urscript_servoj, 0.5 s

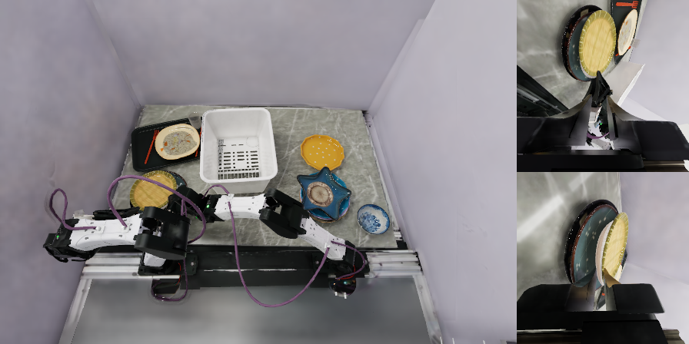R joints 73 140 105 3 -3 -83, 226 319 63, 20 82 -54, 28 48 83, 14. L joints 89 61 45 -79 52 6, 134 398 164, 78 -8 -62, 62 -5 79, 32. Camera -174 17 959, 51 -3 -86, -1 -100 3
servoj([1.2696, 2.4457, 1.8255, 0.0469, -0.0514, -1.4523]) # right
rq_move(212) # right
servoj([1.5537, 1.0601, 0.7849, -1.3771, 0.9058, 0.0969]) # left
rq_move(161) # left

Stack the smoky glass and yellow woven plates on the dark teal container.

servoj([1.2643, 2.4796, 1.8380, 0.0615, -0.0547, -1.4553]) # right
rq_move(174) # right
rq_move(163) # left
